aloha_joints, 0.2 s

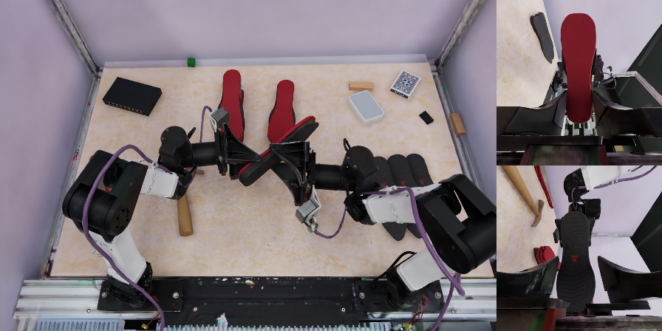R joints 30 87 25 63 -55 -93, 267 -17 204, 8 100 1, -3 -1 100, 85. L joints -21 102 36 70 64 -92, 264 26 198, 8 -100 3, -3 3 100, 53. Camera -165 15 956, 49 3 -87, 1 -100 -3
[-0.371, 1.776, 0.632, 1.225, 1.117, -1.613, 0.61, 0.520, 1.521, 0.432, 1.103, -0.966, -1.615, 0.97]

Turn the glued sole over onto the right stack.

[-0.371, 1.776, 0.630, 1.225, 1.117, -1.614, 0.34, 0.518, 1.528, 0.426, 1.102, -0.967, -1.603, 1.00]
